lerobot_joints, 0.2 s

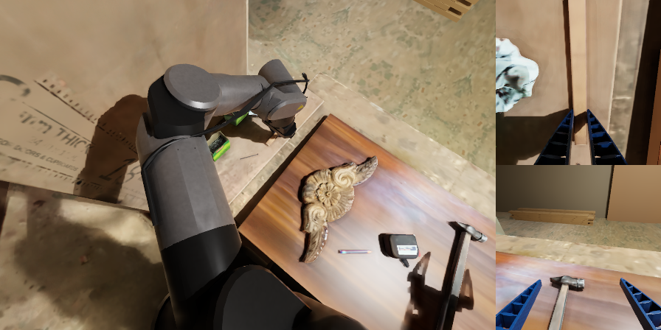R joints 6 -10 -31 -119 114 -53 42, 432 -322 168, 92 24 -30, 25 -97 0, 101. L joints -60 75 -77 -81 -91 -53 -111, 408 389 30, 14 0 -99, -1 -100 0, 17. Camera 86 258 726, 23 18 -96, 64 -77 0
{"right_j1.pos": 6.4, "right_j2.pos": -10.1, "right_j3.pos": -31.0, "right_j4.pos": -119.0, "right_j5.pos": 114.4, "right_j6.pos": -52.9, "right_j7.pos": 41.7, "right_grip.pos": 100, "left_j1.pos": -60.2, "left_j2.pos": 74.8, "left_j3.pos": -77.1, "left_j4.pos": -81.1, "left_j5.pos": -90.7, "left_j6.pos": -52.7, "left_j7.pos": -111.0, "left_grip.pos": 17}

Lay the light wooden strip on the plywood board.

{"right_j1.pos": 6.4, "right_j2.pos": -10.1, "right_j3.pos": -31.0, "right_j4.pos": -119.0, "right_j5.pos": 114.4, "right_j6.pos": -52.9, "right_j7.pos": 41.7, "right_grip.pos": 100, "left_j1.pos": -60.1, "left_j2.pos": 74.5, "left_j3.pos": -77.2, "left_j4.pos": -80.7, "left_j5.pos": -90.8, "left_j6.pos": -52.6, "left_j7.pos": -110.8, "left_grip.pos": 0}
